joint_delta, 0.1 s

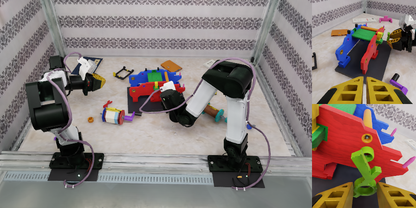R joints 57 102 30 43 50 2, 308 -70 71, 95 5 -31, 16 -93 34, 25. L joints 17 64 38 -27 70 52, 267 225 189, 49 -82 -29, -86 -51 0, 0. Camera -534 -14 820, 73 2 -69, 2 -100 0

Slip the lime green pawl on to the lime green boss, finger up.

R498500513546500496475
